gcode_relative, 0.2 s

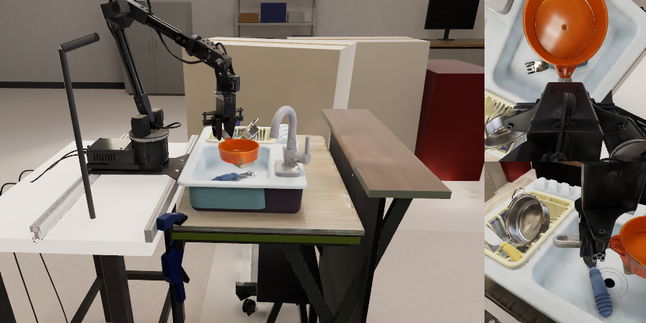R 194 -66 142, -3 0 -100, -87 -49 2, 19. Camera 261 -900 421, -2 92 -39, 100 2 -1

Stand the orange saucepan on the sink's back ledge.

G91 G1 X0.0 Y0.0 Z0.0 A0.0 B0.0 C0.0 S0.0
